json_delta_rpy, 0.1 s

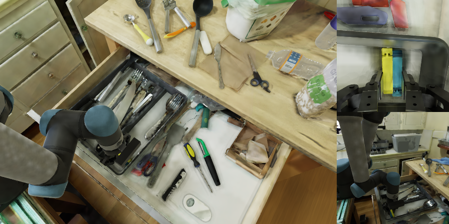R 286 -177 -166, -5 0 -100, -99 -10 5, 23. Camera 232 -451 612, 35 29 -89, 64 -76 1

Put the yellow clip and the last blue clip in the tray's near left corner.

{"arm": {"position": {"x": 0.9, "y": 0.2, "z": 3.5}, "grip": 0.00}}
